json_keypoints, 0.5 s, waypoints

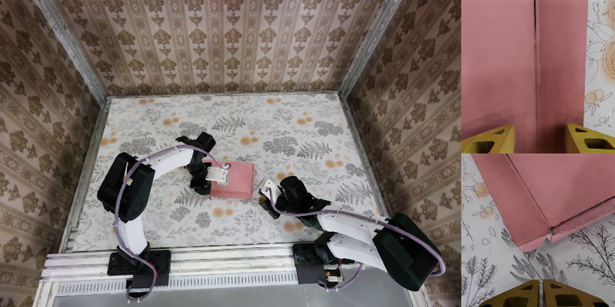R 192 -117 39, 41 59 -69, 82 -57 0, 0. L 247 79 44, -16 -25 -96, -98 13 13, 28. Camera -146 25 935, 52 -3 -86, -5 -100 1
{"right": {"points": [142.4, -188.1, 121.9, 183.6, -111.3, 38.8, 200.0, -122.7, 38.7]}, "left": {"points": [266.0, 109.7, 158.4, 224.1, 82.5, 46.8, 270.8, 76.3, 40.8]}}

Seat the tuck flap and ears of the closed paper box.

{"right": {"points": [141.9, -187.3, 122.8, 183.8, -111.0, 39.6, 200.2, -122.6, 39.6]}, "left": {"points": [252.4, 110.5, 159.6, 224.3, 82.5, 44.0, 270.6, 76.3, 43.7]}}
